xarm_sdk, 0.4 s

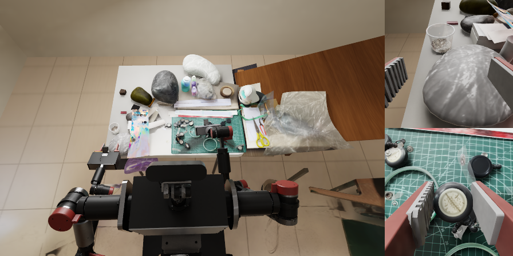R 506 -141 56, 55 5 -83, 9 -100 0, 30. L 388 397 82, 92 -2 -40, -2 -100 0, 70. Camera -135 -26 1236, 48 -3 -88, -3 -100 2
right.set_servo_cartesian([506.0, -141.3, 55.9, 179.9, -33.9, 5.3])
right.set_gripper_position(367)
left.set_servo_cartesian([387.5, 397.1, 81.7, -179.5, -66.4, -1.9])
left.set_gripper_position(850)

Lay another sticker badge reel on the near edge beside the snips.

right.set_servo_cartesian([426.9, -225.3, 52.2, 180.0, -29.3, 4.9])
right.set_gripper_position(290)
left.set_servo_cartesian([387.7, 396.9, 81.7, -179.5, -66.4, -1.9])
